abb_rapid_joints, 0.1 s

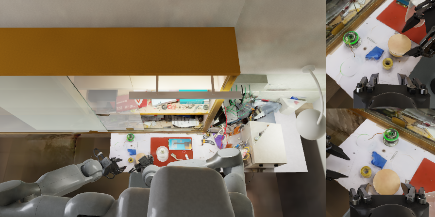R joints -20 76 -72 103 94 -21 69, 278 151 48, 37 29 -88, 63 -78 1, 75. L joints 41 -8 48 -116 -46 19 -2, 253 250 57, 31 -36 -88, -76 -65 0, 45. Camera 39 10 1448, 37 2 -93, 5 -100 0
T_ROB_R: MoveAbsJ [-20.1,75.9,-71.7,103.0,94.2,-21.0,68.9], vmax, fine, tool0;
T_ROB_R: g_MoveTo 74.9;
T_ROB_L: MoveAbsJ [40.9,-8.5,48.1,-115.5,-46.0,19.4,-2.4], vmax, fine, tool0;
T_ROB_L: g_MoveTo 44.8;

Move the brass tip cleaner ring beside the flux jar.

T_ROB_R: MoveAbsJ [-16.8,75.1,-68.7,111.2,100.1,-25.1,74.5], vmax, fine, tool0;
T_ROB_L: MoveAbsJ [40.8,-9.4,47.9,-115.0,-46.0,20.0,-2.4], vmax, fine, tool0;
T_ROB_L: g_MoveTo 44.3;
